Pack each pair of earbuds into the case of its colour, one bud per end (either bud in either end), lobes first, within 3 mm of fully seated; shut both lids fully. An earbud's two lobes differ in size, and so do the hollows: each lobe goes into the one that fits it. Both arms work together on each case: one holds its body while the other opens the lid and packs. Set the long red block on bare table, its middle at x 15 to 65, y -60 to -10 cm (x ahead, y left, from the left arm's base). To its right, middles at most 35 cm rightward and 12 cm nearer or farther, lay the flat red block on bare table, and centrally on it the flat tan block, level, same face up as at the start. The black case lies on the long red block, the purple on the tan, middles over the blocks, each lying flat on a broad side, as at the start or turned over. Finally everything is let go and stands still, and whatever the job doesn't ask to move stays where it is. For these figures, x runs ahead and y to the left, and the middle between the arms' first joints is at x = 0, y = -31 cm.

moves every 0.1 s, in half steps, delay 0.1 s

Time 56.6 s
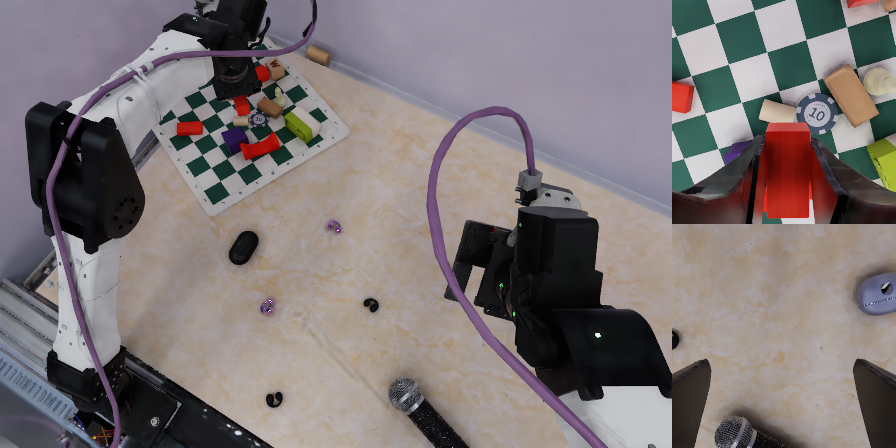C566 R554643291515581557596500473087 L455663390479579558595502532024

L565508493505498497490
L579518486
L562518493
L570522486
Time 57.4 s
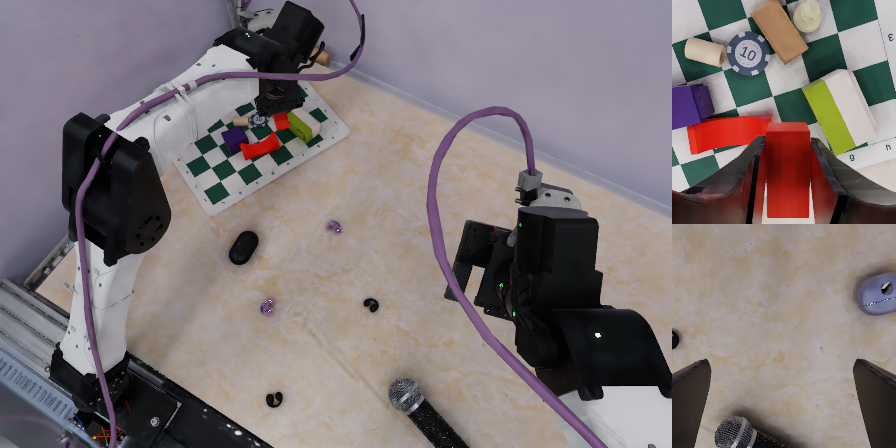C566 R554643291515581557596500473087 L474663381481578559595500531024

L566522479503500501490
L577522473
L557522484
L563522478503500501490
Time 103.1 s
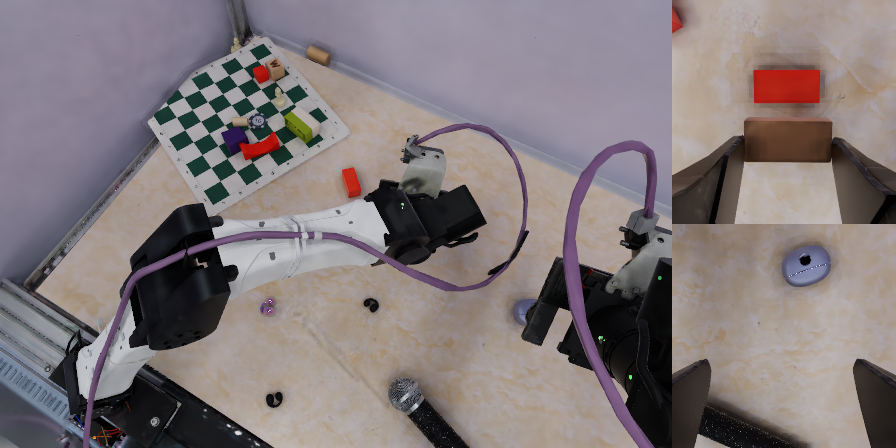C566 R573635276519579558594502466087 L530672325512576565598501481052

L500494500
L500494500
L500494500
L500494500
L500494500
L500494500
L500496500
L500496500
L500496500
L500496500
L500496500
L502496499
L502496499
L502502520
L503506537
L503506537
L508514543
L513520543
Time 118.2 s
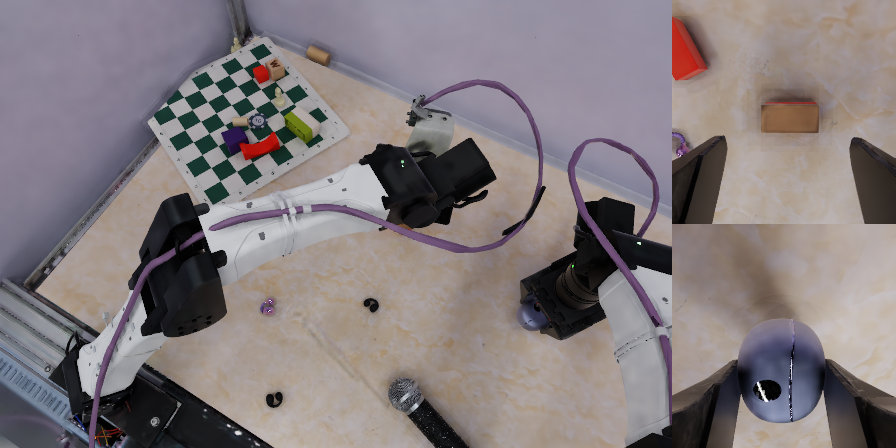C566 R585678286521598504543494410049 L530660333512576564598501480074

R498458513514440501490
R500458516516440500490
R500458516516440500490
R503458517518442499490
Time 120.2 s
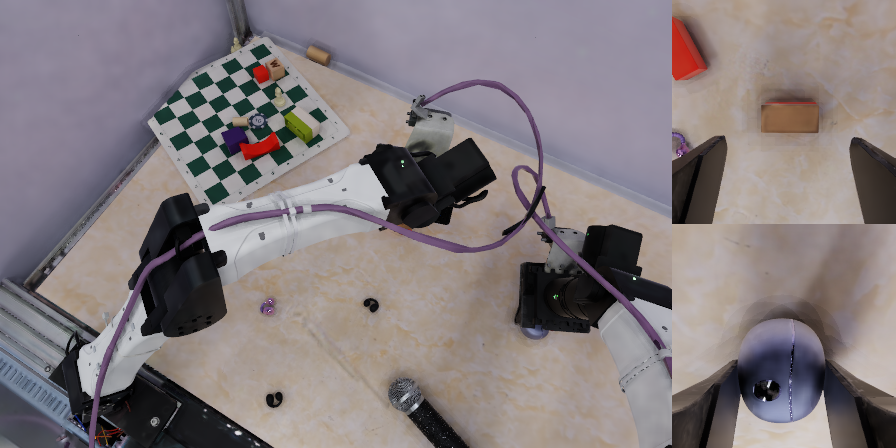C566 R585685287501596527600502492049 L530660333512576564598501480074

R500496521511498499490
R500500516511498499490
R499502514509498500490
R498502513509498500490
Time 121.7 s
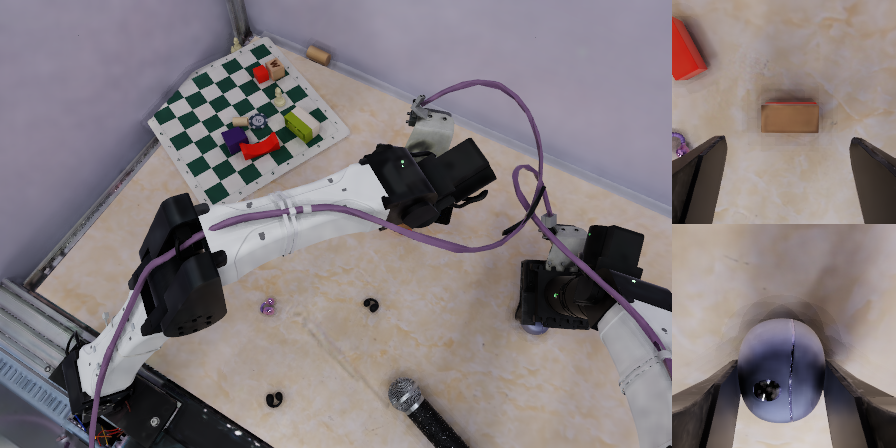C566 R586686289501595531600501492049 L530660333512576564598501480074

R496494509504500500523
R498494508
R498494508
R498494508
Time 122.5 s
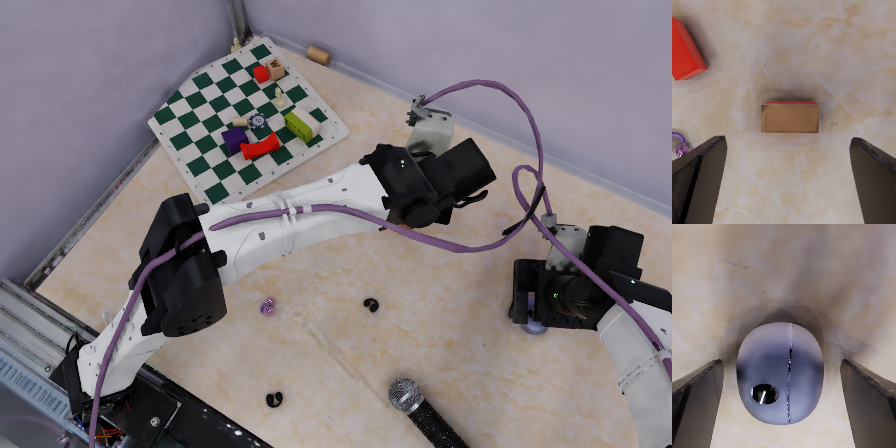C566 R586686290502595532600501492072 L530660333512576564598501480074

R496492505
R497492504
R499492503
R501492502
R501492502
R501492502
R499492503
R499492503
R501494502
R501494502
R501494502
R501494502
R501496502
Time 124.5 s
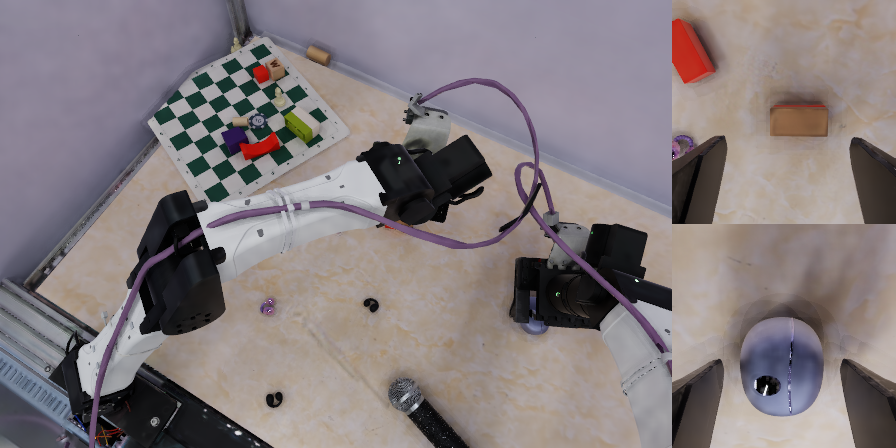C566 R586683290501595532600501492072 L527661335510576564598503481074

R502434499 L419420527493510495500
R497444490494506501515 L424426508491514496500
R493452483489510501515 L426440498489518497500
R492458482489514501512 L429452496487518498500
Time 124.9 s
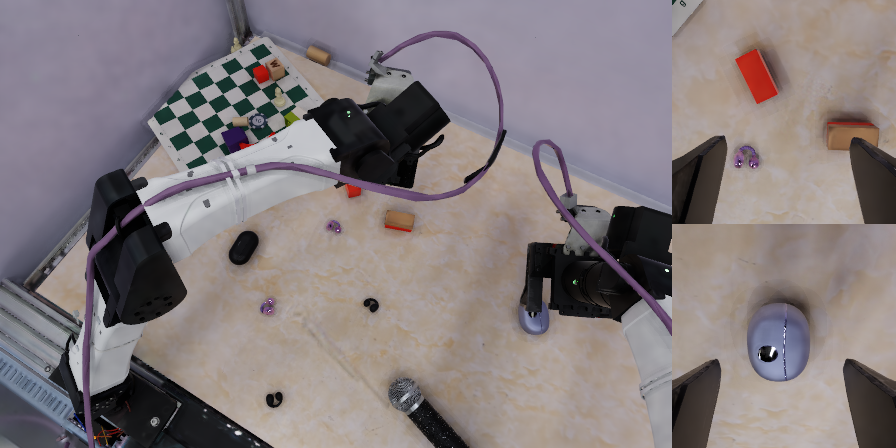C566 R587672292502594535600501491080 L514651343510577563598502482074

R491472480488522500500 L421456498487516498500
R490486478485530497500 L418452497489516497500
R491496480485534494500 L422454491489516497500
R493502483484542493500 L448464485491516496500
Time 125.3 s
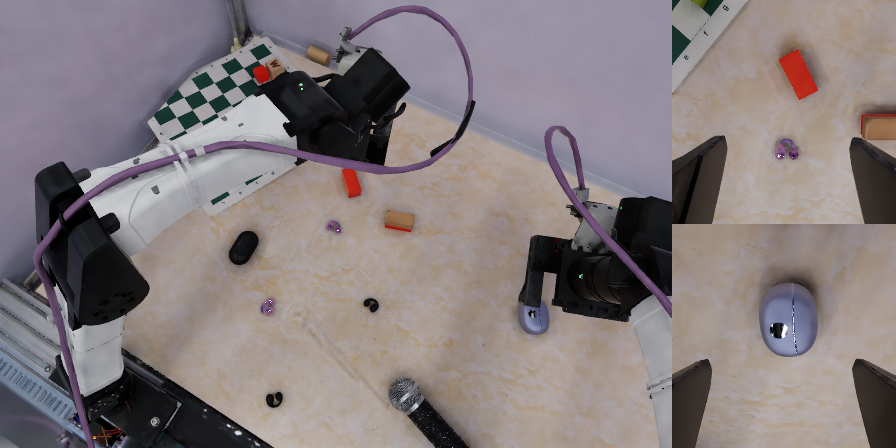C566 R585667290503595532598502482087 L503645346511579560598502479074

R495510482483550491500 L473476481494514497500
R497514483484556488500 L492492477494512497500
R500520484485558485500 L495502475493510499500
R500526484485560485500 L496500477494510497500
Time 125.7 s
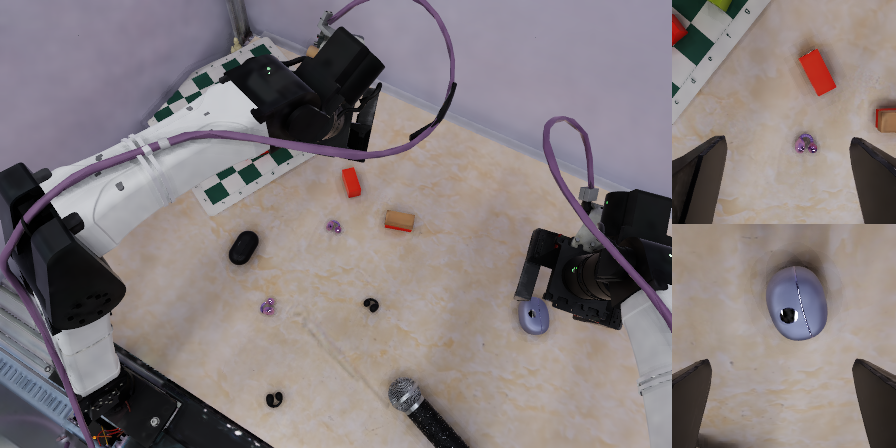C566 R583665289511596526592499462087 L498641347513579560597501477074

R503528485486562483500 L498498476494510497500
R506530485488562482500 L498494480495508496500
R507534487488562479500 L501486490500504496500
R508538486487562477500 L503488496
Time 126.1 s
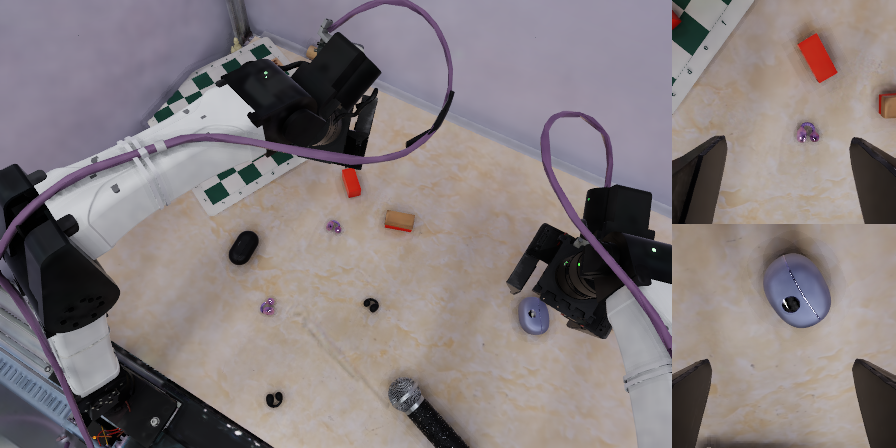C566 R581664288522595520579495439087 L498642345515581557596501474074

R509538488489562476500 L502496499
R511536487492560473500 L501504502
R513534486493560472500 L501506502
R516532487496558468500 L499506503
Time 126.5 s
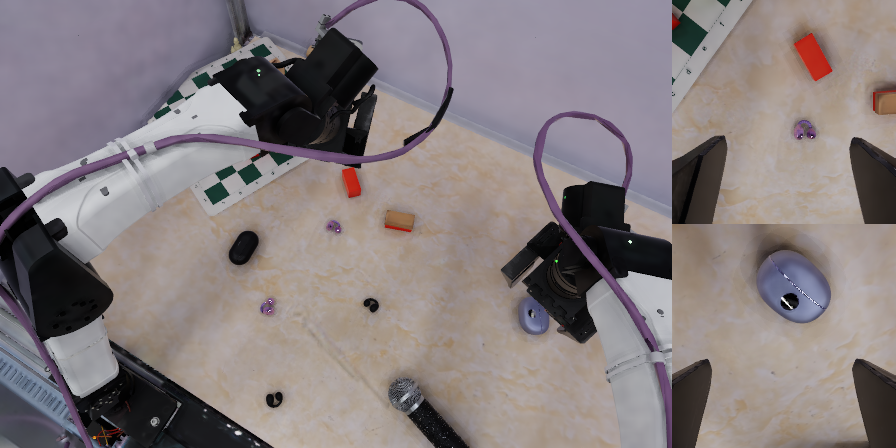C566 R580665288533593513559490420087 L498641344516581557596499473074

R517532490498558467500 L501504502
R520530491499556466500 L499504503
R523528492501556465500 L502502503
R523524492504554461500 L500502504
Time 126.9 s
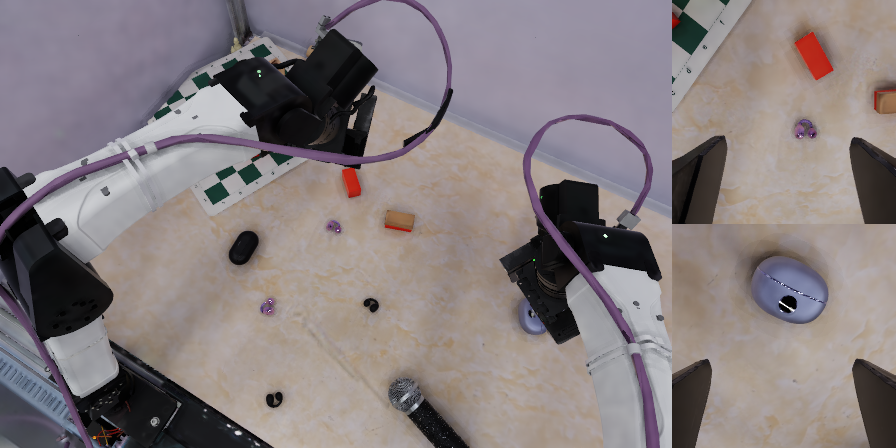C566 R580666289545589507536489407087 L497641344516581557596499473074

R525522491505554460500 L502502503
R524520494509550458500
R527520494511548457500
R526534493505538463500
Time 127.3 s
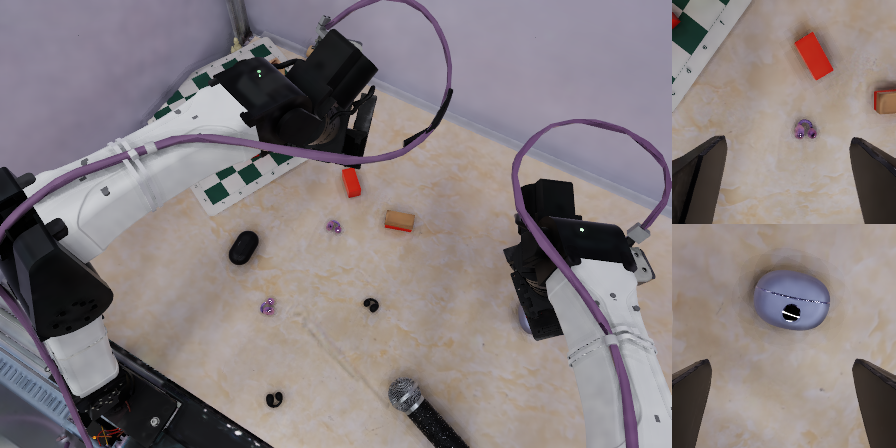C566 R581665290556583502511495401087 L497641344516581557596499473074

R526546490499528469500
R523554487494518473500
R522554486490512478500
R519554485489508481500
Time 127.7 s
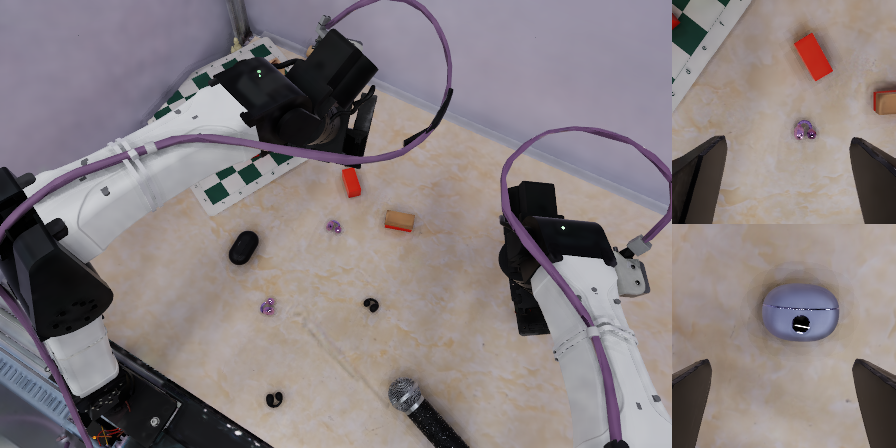C566 R582667291563578500497502400087 L498641344516581557596499473074

R517556486488506482500
R516558484488506482500
R515560482486504483500
R513556482486504483500
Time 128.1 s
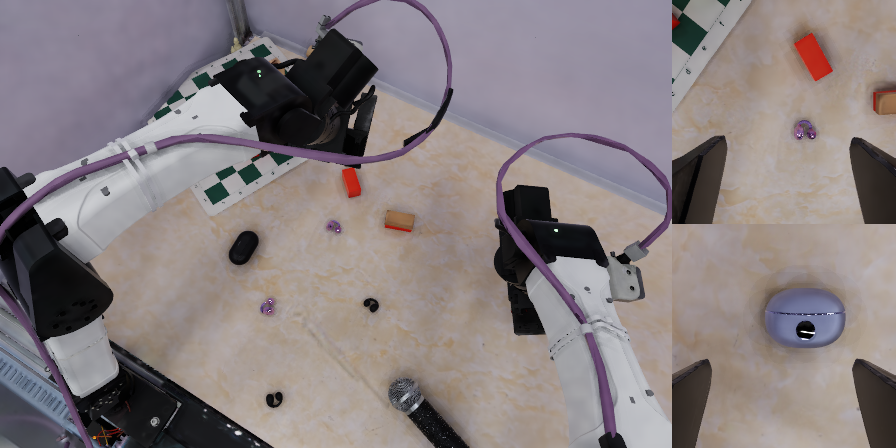C566 R582669291565576499493504400087 L498641344516581557596499473074

R513548482484502484500
R514542483484500484500
R514540481482500485500
R514538481483500486500
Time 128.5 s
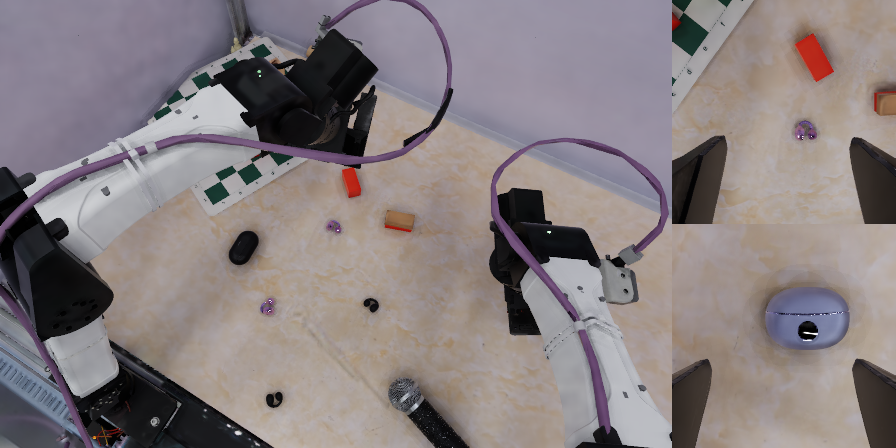C566 R582671292566575499492506400087 L497641344516581557596500473074

R513540479482500487500
R513536479482500489500
R509522483488498491500
R506504490493498492500
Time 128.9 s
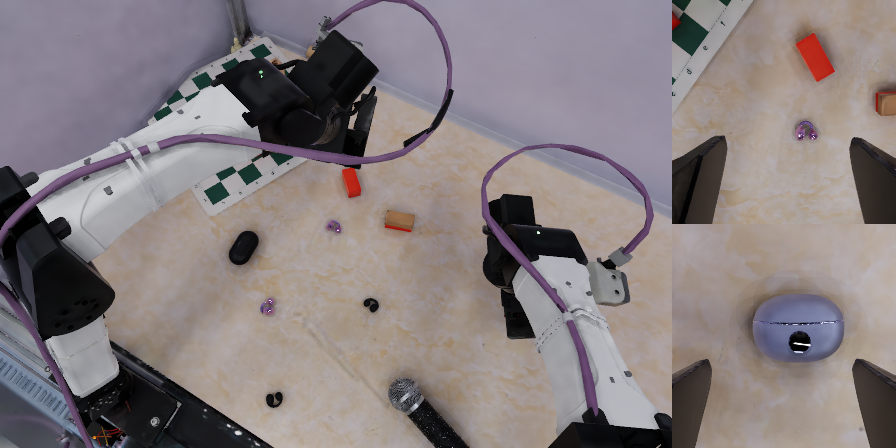C566 R583676290568573494492500400087 L498641344516581557596500473074

R505492497
R502488503
R502490503
R499492503
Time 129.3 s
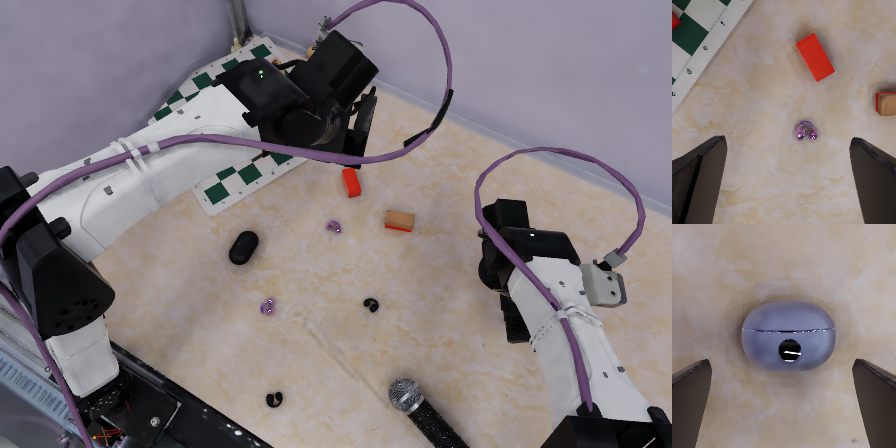C566 R584677289571571493493498400087 L498641344516581557596500473074

R500492504
R500492504
R500492504
R500492504
R500492504
R500494504
R500494504
R499494503
R499494503
R498496501
R498496501
hold
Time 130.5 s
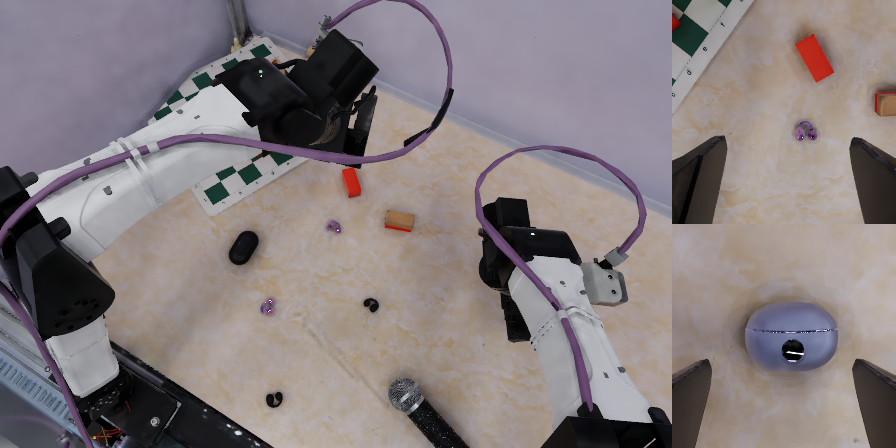C566 R584676289571570493493498400087 L498641345516581557596500473074

hold
R510510494
R517518490
R520524487
R521530484
R522532486499500503500
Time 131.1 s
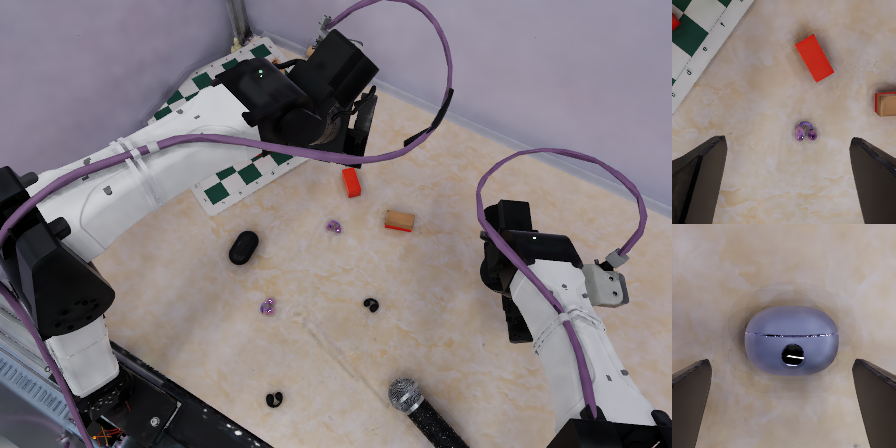C566 R585677289571570495494499400087 L498641345516581557596500473074

R516530489
R513528490
R508526493
R505528493
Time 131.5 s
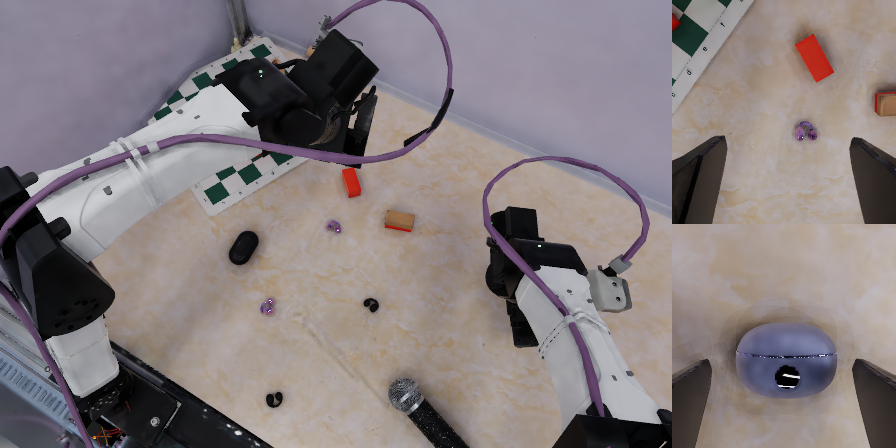C566 R588680288571570495494499400087 L498641345516581557596500473074

R504530491
R503528489
R503524489
R502522487
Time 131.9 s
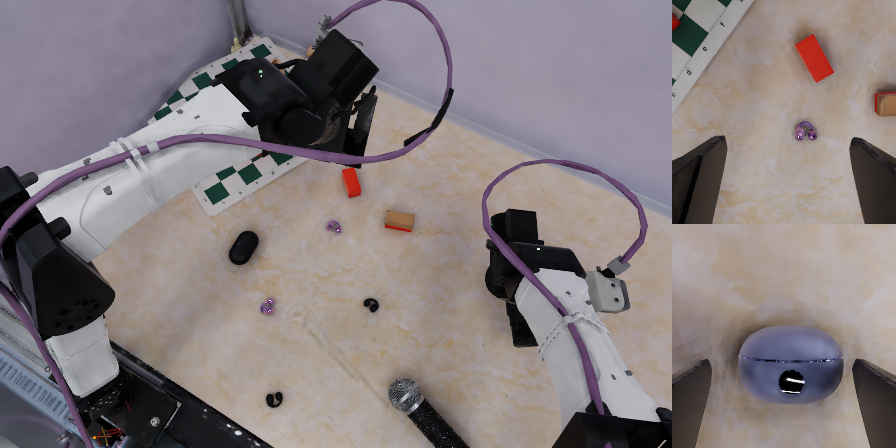C566 R588681289571570496494500400087 L498641345516581557596500474074

R502520487
R501520486
R501520486
R502518487
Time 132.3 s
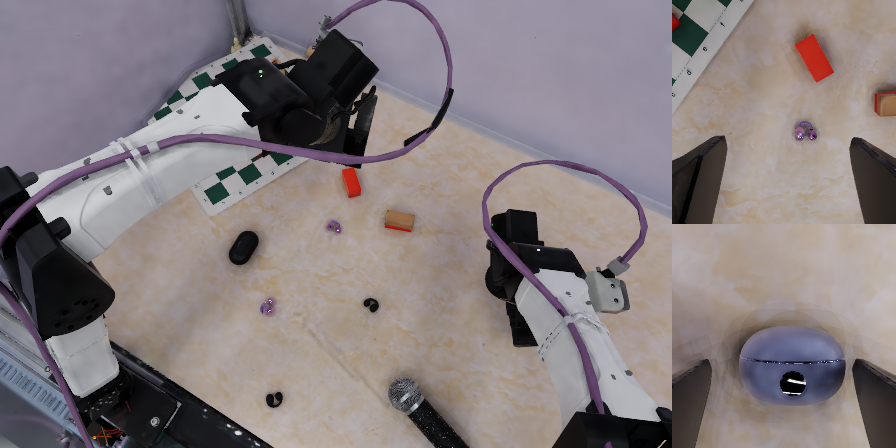C566 R588682288571570496494500400087 L498641345516581557596500474074

R501512493
R501508497
R499506498
R499504498
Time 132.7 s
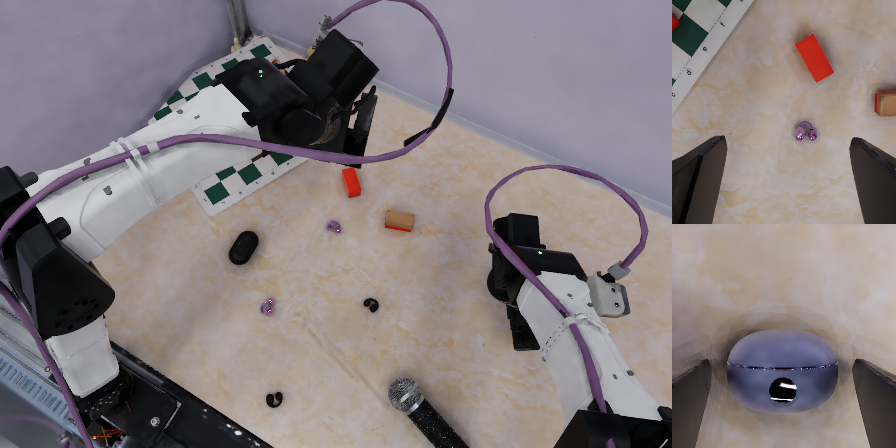C566 R588683287570571495494499400087 L498641345516581557596500474074

hold
hold
hold
R500500500500500500460
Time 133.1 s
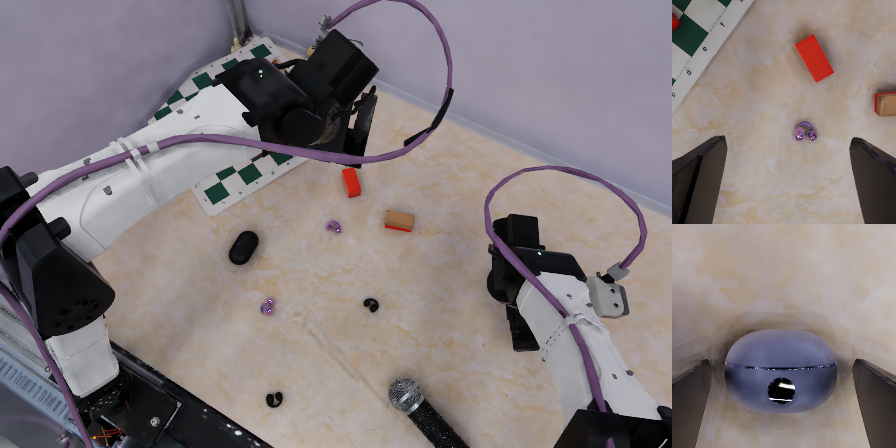C566 R588684287570571495494499400087 L498641345516581557596500474074

R500500500500500500460
R500502500500500500460
R500500500500500500460
R500500500499500498460
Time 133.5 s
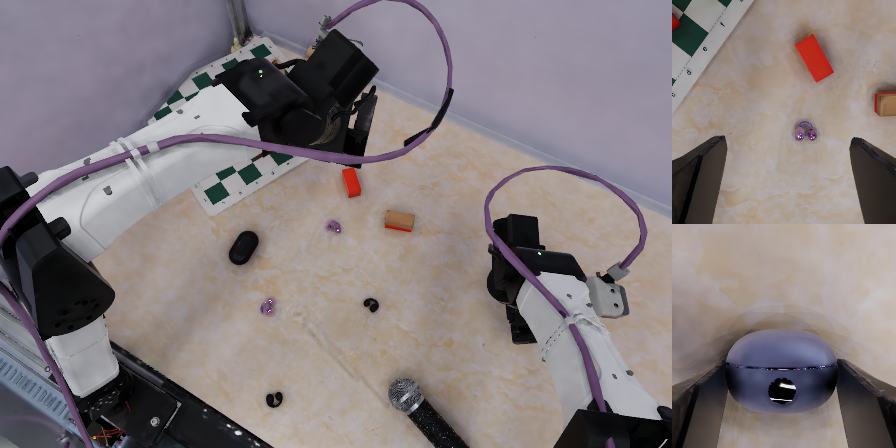C566 R588684287570571495494499400065 L498641345516581557596500474074

R500500500499500498460
hold
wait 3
R500470500 L505498481495516503460
R501440502 L511496462491532505460
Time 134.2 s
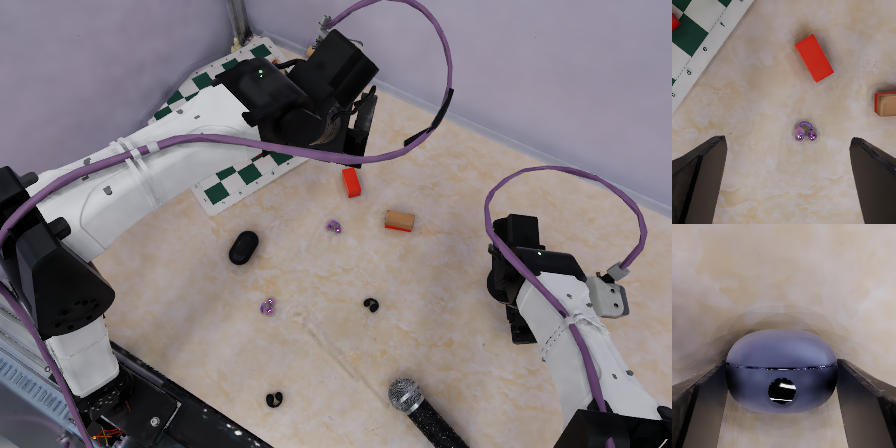C566 R588684287570571495494499400065 L498641345516581557596500474069

R500440504 L511496462491532505460
R486432517508492507490 L513494445490544506463
R473434522515486515490 L514490430488552507468
R455448534523476524490 L514486419488560507484
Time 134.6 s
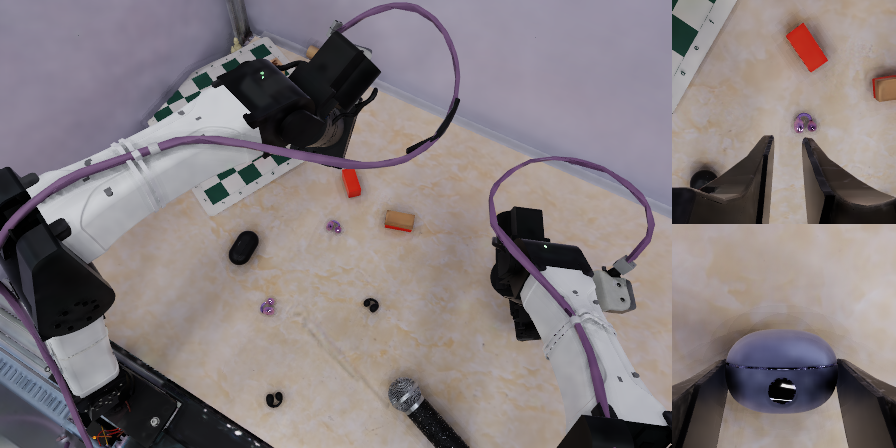C566 R588679288569572495495498400065 L499642342520582553593501463008

R442464544528470530490 L509482410488564507500
R432486550529462532490 L505480406487566505500
R425502558530458534490 L500486406488568507500
R421500564534454532490 L498492402486570508500
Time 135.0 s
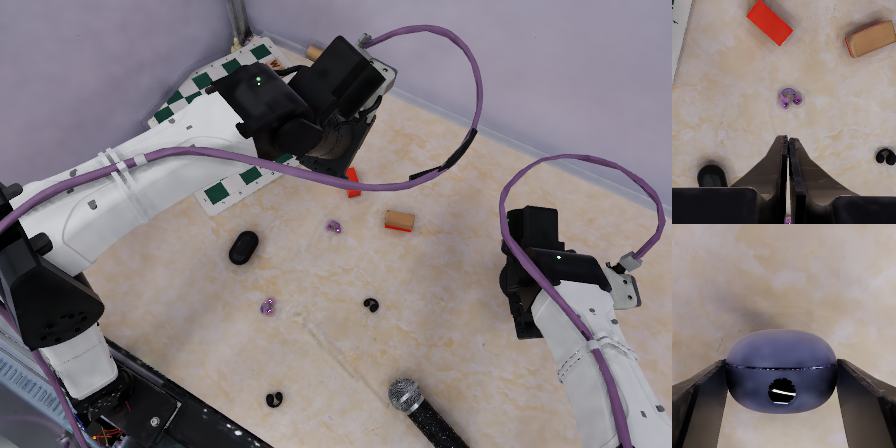C566 R583676290560580508505506400065 L503638333532584544581501441000

R421488572538452531490 L498498402486570508500
R422472573542450527490 L497498401487572505500
R421462576546450525490 L495498400487572505500
R419456573547448522490 L492494399489572501500
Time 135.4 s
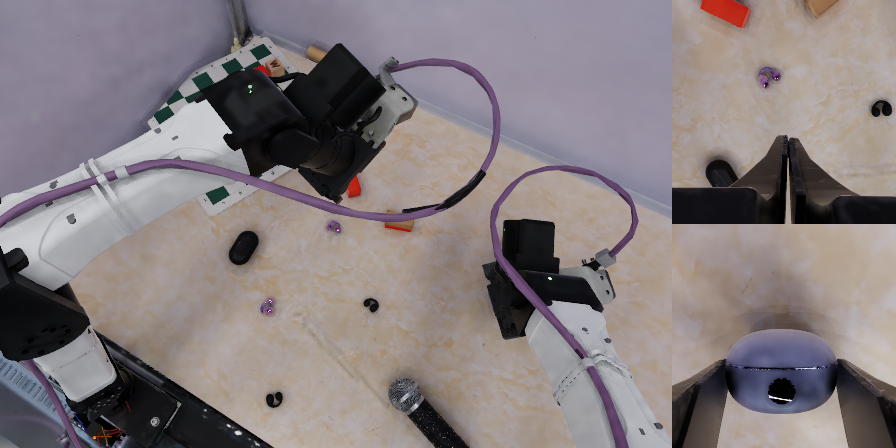C566 R573680295545585526522517404065 L504637324540586532562500421000

R420452570548448521490 L493490401490570499500
R421446567549446518490 L492490399489570497500
R421440564550446516490 L492488399489570497500
R421432560551446513490 L490490400490572494500
